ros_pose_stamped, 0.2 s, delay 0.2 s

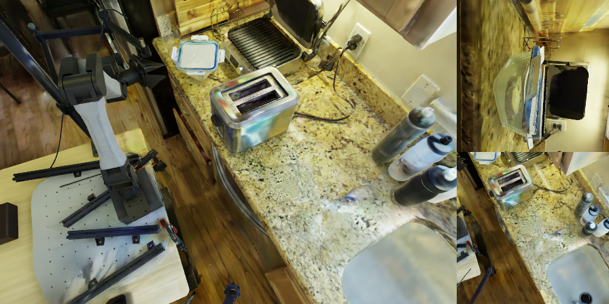R 282 379 90, 96 24 -15, 14 5 99, 54. Camera 156 -398 826, 22 40 -89, 88 -48 0
pose: {position: {x: 0.2824, y: 0.3791, z: 0.0898}, orientation: {x: 0.461, y: 0.601, z: 0.511, w: 0.407}}
gripper: {position: 0.0537}

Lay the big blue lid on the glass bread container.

finished: true
